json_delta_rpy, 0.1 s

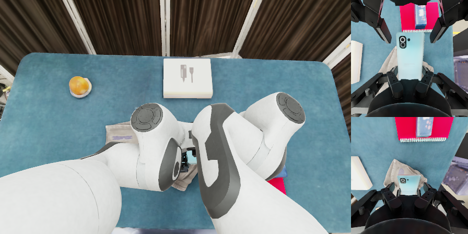R 407 -105 166, -5 30 -95, -99 -14 1, 85. L 398 -32 121, 3 -31 -95, -99 -14 1, 70. Camera 221 0 857, 38 2 -93, 12 -99 2

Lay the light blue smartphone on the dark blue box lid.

{"right": {"position": {"x": -0.3, "y": 1.1, "z": -0.7}}, "left": {"rotation": {"roll": 0.1, "pitch": 0.1, "yaw": 0.1}, "grip": 0.60}}
